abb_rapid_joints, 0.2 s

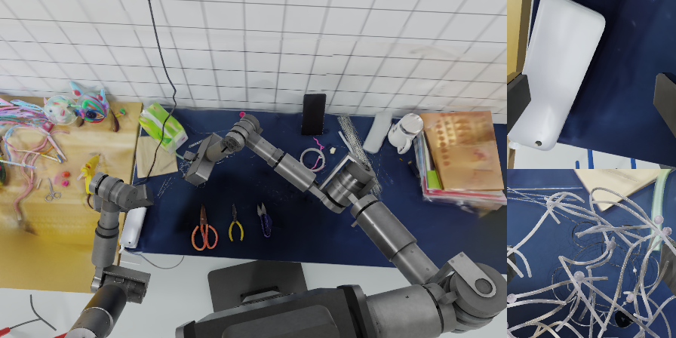R joints 161 -107 -137 -36 58 72 -16, 537 145 93, 14 52 -84, 84 -51 -18, 68. L joints -114 -90 118 -113 -16 133 -37, 439 336 102, 0 0 -100, -1 -100 0, 61. Camera 121 20 1287, 29 -7 -95, -22 -98 0
T_ROB_R: MoveAbsJ [161.0,-107.4,-137.2,-35.7,58.1,72.4,-16.2], vmax, fine, tool0;
T_ROB_R: g_MoveTo 68.1;
T_ROB_L: MoveAbsJ [-114.2,-89.8,118.2,-112.8,-16.0,133.3,-36.9], vmax, fine, tool0;
T_ROB_L: g_MoveTo 60.8;

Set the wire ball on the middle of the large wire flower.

T_ROB_R: MoveAbsJ [161.1,-107.4,-137.2,-35.7,58.1,72.4,-16.2], vmax, fine, tool0;
T_ROB_R: g_MoveTo 65.5;
T_ROB_L: g_MoveTo 59.9;
